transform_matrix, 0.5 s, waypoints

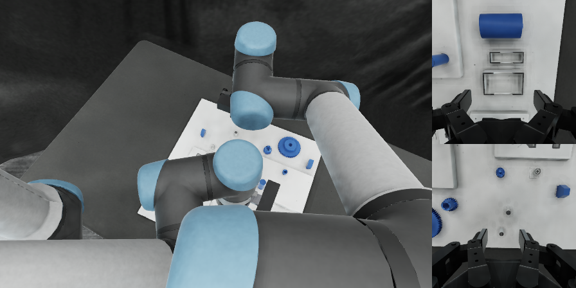R 560 106 64, 0 0 -100, -4 100 0, 45. L 321 33 62, 0 0 -100, -100 -3 0, 85. Camera 154 -10 766, 39 19 -90, 44 -90 0
right matrix: -0.999 -0.036 -0.002 0.560 -0.036 0.999 -0.002 0.106 0.002 -0.002 -1.000 0.064; gripper: 0.045
left matrix: 0.028 -1.000 0.001 0.321 -1.000 -0.028 -0.001 0.033 0.001 -0.001 -1.000 0.062; gripper: 0.085

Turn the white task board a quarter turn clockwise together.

right matrix: -0.999 -0.036 -0.002 0.569 -0.036 0.999 -0.002 0.103 0.002 -0.002 -1.000 0.030; gripper: 0.030
left matrix: 0.027 -1.000 -0.002 0.321 -1.000 -0.027 0.003 0.026 -0.003 0.002 -1.000 0.025
